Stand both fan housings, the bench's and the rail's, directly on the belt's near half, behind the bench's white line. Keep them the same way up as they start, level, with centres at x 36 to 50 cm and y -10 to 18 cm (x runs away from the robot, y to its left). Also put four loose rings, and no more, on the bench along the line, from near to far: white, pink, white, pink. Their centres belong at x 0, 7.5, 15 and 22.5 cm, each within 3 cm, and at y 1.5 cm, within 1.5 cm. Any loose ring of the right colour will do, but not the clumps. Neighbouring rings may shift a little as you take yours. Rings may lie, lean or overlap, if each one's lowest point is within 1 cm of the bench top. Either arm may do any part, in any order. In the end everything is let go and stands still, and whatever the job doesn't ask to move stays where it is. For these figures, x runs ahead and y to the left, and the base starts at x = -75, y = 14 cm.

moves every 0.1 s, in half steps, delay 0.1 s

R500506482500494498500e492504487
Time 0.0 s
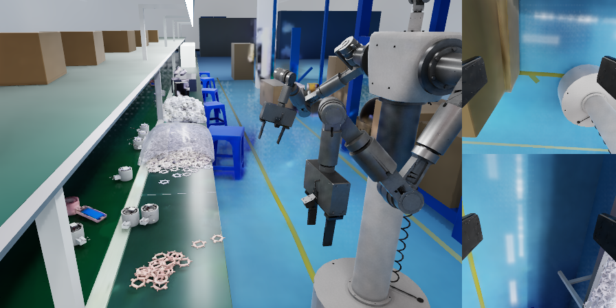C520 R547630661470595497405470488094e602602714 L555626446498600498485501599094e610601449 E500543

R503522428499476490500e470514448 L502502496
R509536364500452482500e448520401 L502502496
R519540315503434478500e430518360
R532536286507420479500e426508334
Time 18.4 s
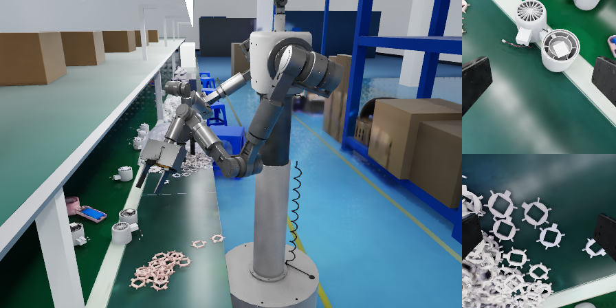C520 R448641630499600500467500406094e466599695 L422632527463577447419501558085e500608521 E500543

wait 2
L487504494500498500500e496496504
L456514479504490500500e486488516
L432530466508482499500e479478528
L428546461511482495500e474474535
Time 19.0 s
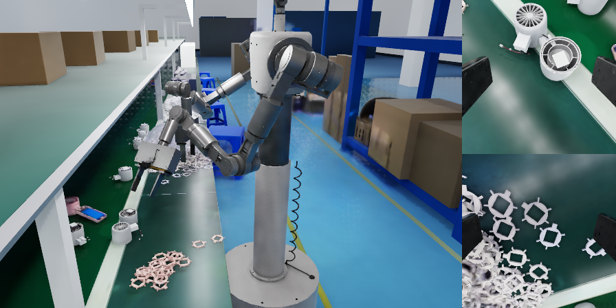C520 R448641630499600500467500406094e466599695 L417635522467578446415501553085e498607522 E500543

L443550469511484493500e478476534
L468536484506490497500e485482522
L488512497e495494507
hold
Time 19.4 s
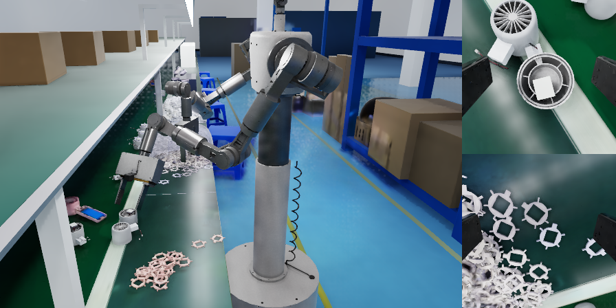C520 R448641630499600500467500406094e466599695 L407643517475582448411501545085e494602528 E500543

hold
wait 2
L498512500500500500495
L498526500500500500495
L498528500e493502473
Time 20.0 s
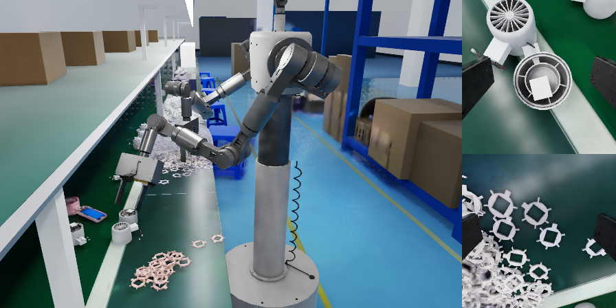C520 R448641630499600500467500406094e466599695 L406644517474582448411501545081e494602527 E500543

L500528500e490500465
L500528498
L500528498
L498528500
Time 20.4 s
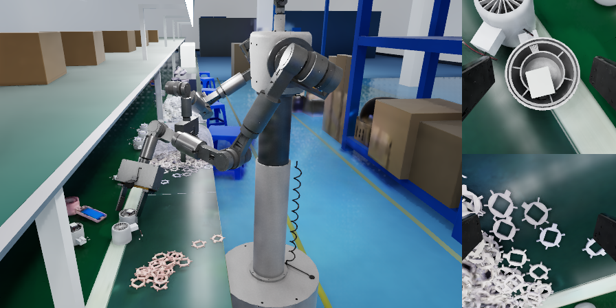C520 R448641630499600500467500406094e466599695 L406651517474582448411500545080e494603523 E500543

L500526500e491498475
L500518500e487496470
L500514498
L500506500500500500465
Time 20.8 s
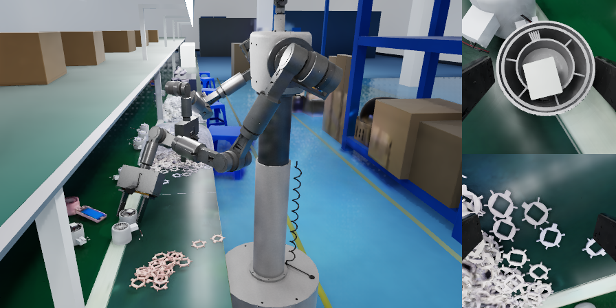C520 R448641630499600500467500406094e466599695 L406656517475582448411501545080e493603520 E500543

L500502500500500500465
L500500500500500500484
L500500500500500500485
L500502500500500500485
L500500500500500500485
L501480508
L502462516
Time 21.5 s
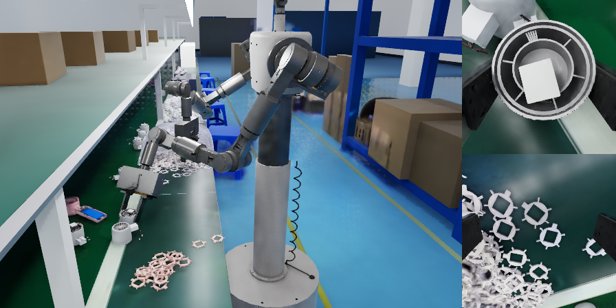C520 R448641630499600500467500406094e466599695 L406656517475582448411501545061e493603519 E500543

L517454512e489494487
L532454506e497500473
L536456502
L536456500
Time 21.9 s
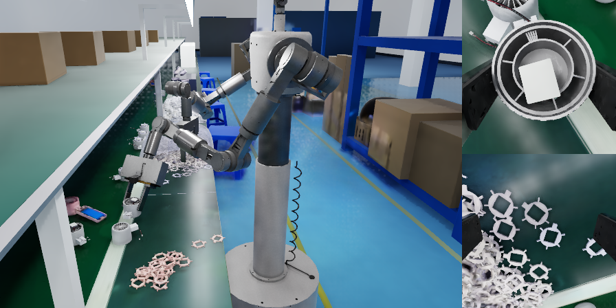C520 R448641630499600500467500406094e466599695 L410645520474582449411500545061e491602518 E500543

L522476501
L504496500
L500500500
hold
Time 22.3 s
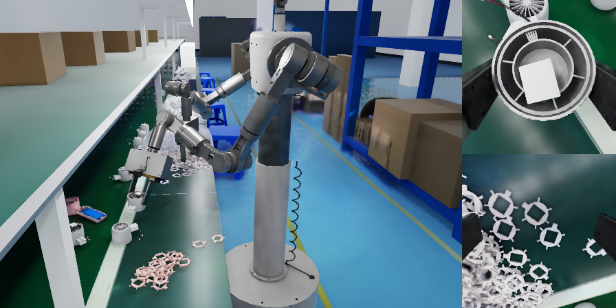C520 R448641630499600500467500406094e466599695 L414641521474582449411500545061e492603518 E500543

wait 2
L496502504500504498490e498498498
L480506520502516496490e494494499
L461512540503528494490e488490501
L445518560505540495490e480484500
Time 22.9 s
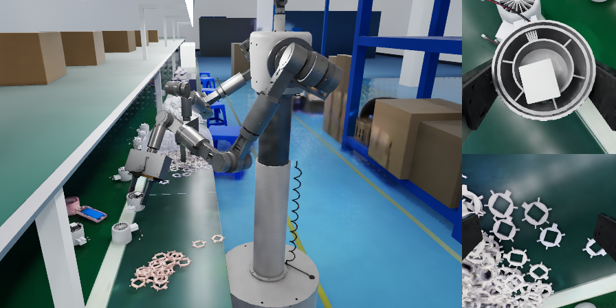C520 R448641630499600500467500406094e466599695 L411642523472583452415502552061e491602518 E500543

L432522579505552493490e476478499
L429522592505560493490e471474503
L430522602505564493490e470470502
L431520611505566495490e466466502
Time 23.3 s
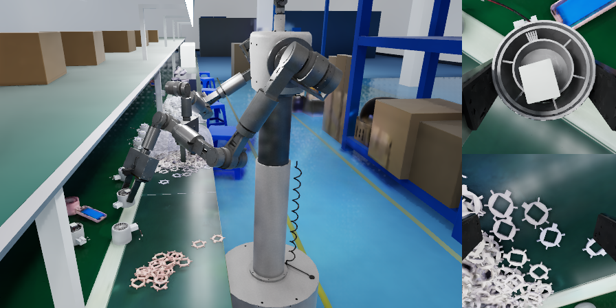C520 R448641630499600500467500406094e466599695 L397647541460586469444504583061e486597517 E500543

L434516613504566496490e466464502
L441512612504566500490e468462502
L447508607506562503490e470464500
L454502597505556505490e471464503
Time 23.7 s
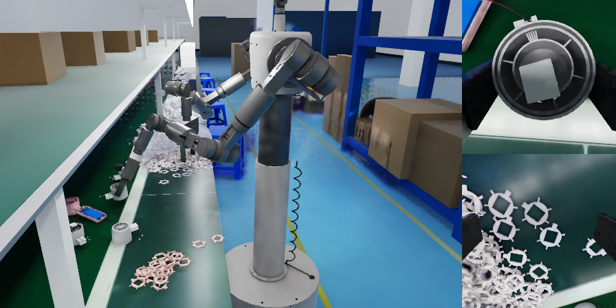C520 R448641630499600500467500406094e466599695 L382652567452588497498502600061e479588518 E500543

L459496588505552507490e473464503
L463492574505546509490e476468501
L467488561505536511490e480472502
L475488545503528510490e484476502
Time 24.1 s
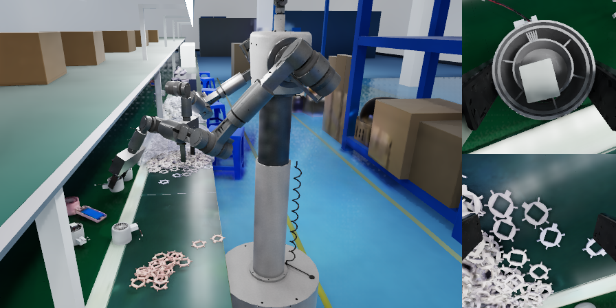C520 R448641630499600500467500406094e466599695 L375651582450585515530500595061e474582518 E500543

L480488532501520508490e488482503
L486492516502510504490e494488503
L495496507e498496502
hold
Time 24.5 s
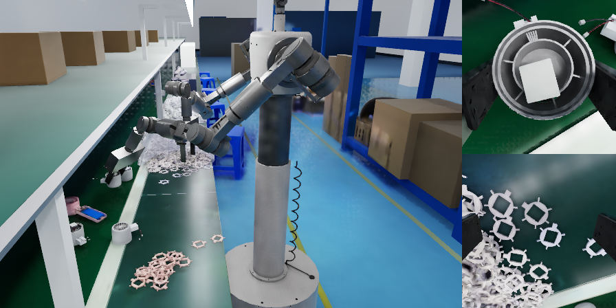C520 R448641630499600500467500406094e466599695 L371649588448582523542501591061e472579518 E500543

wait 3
L500512500
L500524500
L500530500
L500528500e521526527
